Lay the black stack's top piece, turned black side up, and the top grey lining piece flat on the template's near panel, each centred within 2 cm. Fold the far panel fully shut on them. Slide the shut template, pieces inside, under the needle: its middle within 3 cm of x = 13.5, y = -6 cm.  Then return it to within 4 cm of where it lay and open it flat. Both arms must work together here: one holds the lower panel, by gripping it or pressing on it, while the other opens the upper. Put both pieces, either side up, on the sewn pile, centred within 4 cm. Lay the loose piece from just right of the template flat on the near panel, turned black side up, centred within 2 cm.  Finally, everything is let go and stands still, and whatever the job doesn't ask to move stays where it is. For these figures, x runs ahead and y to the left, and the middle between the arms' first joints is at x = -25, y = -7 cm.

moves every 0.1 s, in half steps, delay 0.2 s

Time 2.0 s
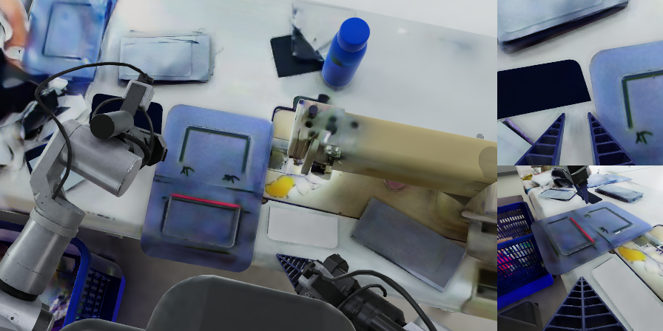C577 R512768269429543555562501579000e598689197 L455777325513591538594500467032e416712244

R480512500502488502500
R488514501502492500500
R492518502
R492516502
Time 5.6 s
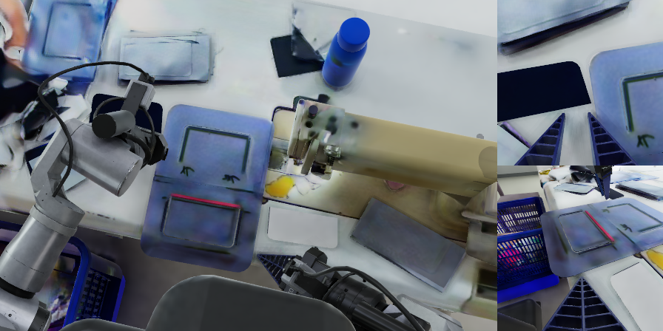C577 R505778270421540547551500586000e593694210 L455778326514591538594500467032e415712245

R500500500500500500500
R502498500
hold
hold
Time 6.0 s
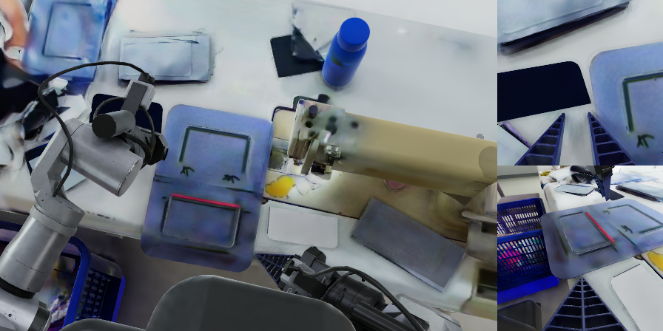C577 R504778270421540547551500586000e593695210 L455778326514591538594500467032e415712245

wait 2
R488500503
R472500504500498498500
R459498507
R457498510
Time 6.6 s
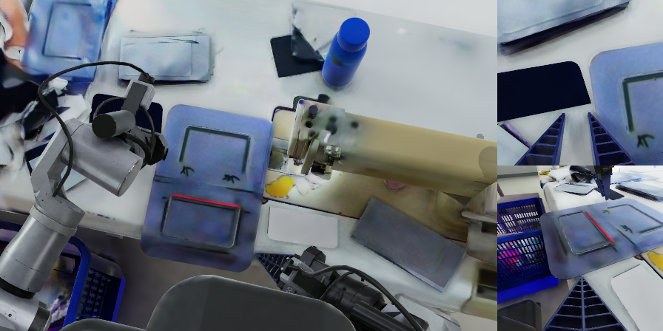C577 R503778270421540547551500586000e592695210 L455778326514591538594500467032e415712245

R457498510
R458500505
R458498503
R457498501
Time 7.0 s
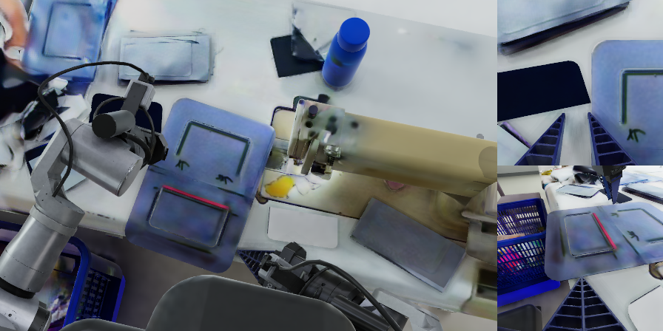C577 R495778272421541546550500586000e588699211 L455778326514591538594500467032e415712245

R473498500
R490498500
R524482490498504498500 L487482497498496498500
R551462480498508498500 L472464496496490499500
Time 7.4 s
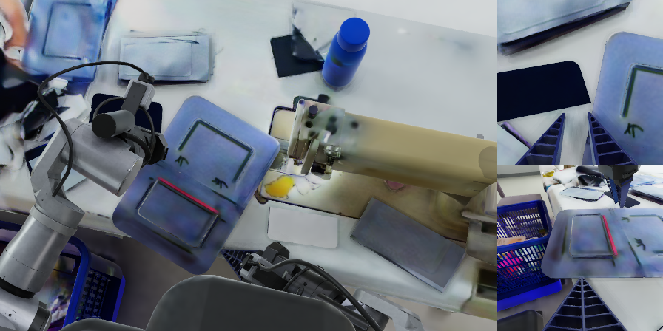C577 R488778272421540546550500586000e586701209 L455778326514591538594500467031e415712245

R565464479496518499500 L456466498496482501500
R562472482496524499500 L455482490492480500500
R560478482496522499500 L454490488492482500500
R562478484493524497500 L451490491492480500500
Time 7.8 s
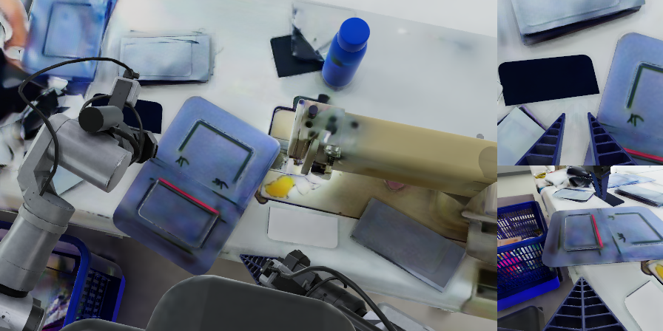C577 R499772269426543552558501581000e591697199 L450773324511593535597498475031e413711245

R564476485493526497500 L448492487489478498500
R564476484496524499500 L448492487490478500500
R566478483495524497500 L448494487490478500500
R566480483495526497500 L450494487490478500500
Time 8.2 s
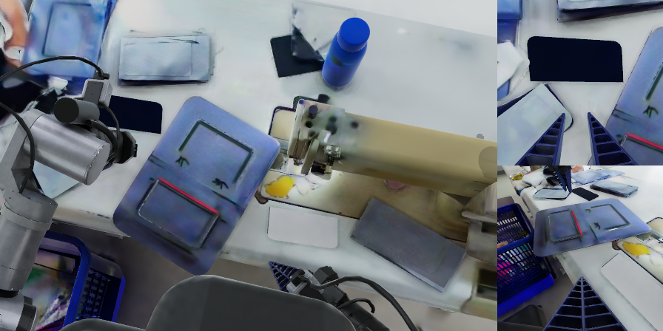C577 R512767265437546562572504570000e591692182 L440772320507596528599496490031e411710244

R564478484495524497500 L448494487490476500500
R566478483493524497500 L450494487490478500500e472486502
R566476483495526497500 L446494486490478500500e466482504
R564480482495524497500 L446494486490478502500
